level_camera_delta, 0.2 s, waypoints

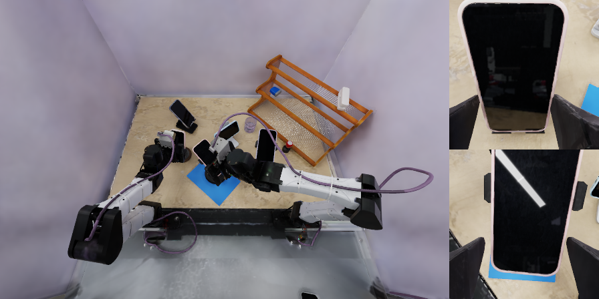R -29 645 287, -68 49 54, 62 0 79, 89. L -227 752 421, 24 38 89, 97 -3 -25, 76. Camera 855, 0 88 48, 100 -1 0

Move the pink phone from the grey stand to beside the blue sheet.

R502495499500500500501 L501493503501500500459
